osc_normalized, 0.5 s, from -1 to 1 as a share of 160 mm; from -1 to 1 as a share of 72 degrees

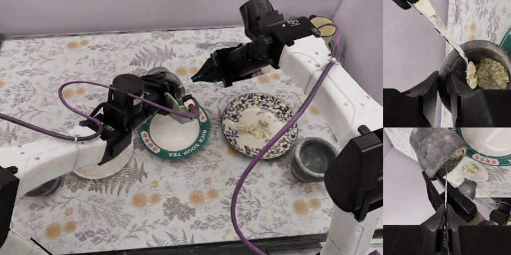R 409 -19 204, 21 61 -76, -82 -31 -48, 2. L 441 67 157, 79 -53 -30, -42 -12 -90, 16. Camera -11 -11 746, 47 1 -88, 2 -100 0

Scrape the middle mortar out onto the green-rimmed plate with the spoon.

[-0.108, -0.030, -0.003, -0.005, 0.012, 0.000, 1.00, -0.003, -0.002, -0.017, 0.003, 0.008, -0.003, 1.00]
